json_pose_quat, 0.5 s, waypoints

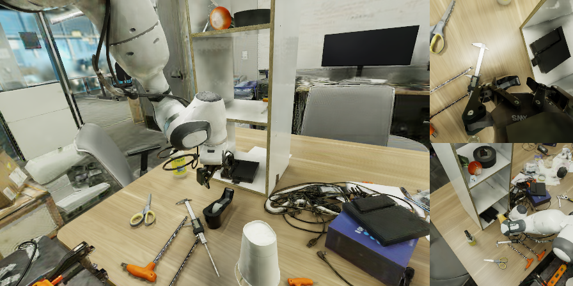R 640 52 117, 20 16 -97, 94 -32 14, 79. Camera 118 -332 563, 74 54 -41, 56 -83 -7
{"arm": {"position": [0.640, 0.052, 0.117], "rotation": [0.006, -0.803, -0.582, -0.130], "gripper": 0.079}}

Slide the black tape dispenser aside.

{"arm": {"position": [0.616, 0.031, 0.127], "rotation": [0.001, -0.596, -0.798, -0.091], "gripper": 0.080}}
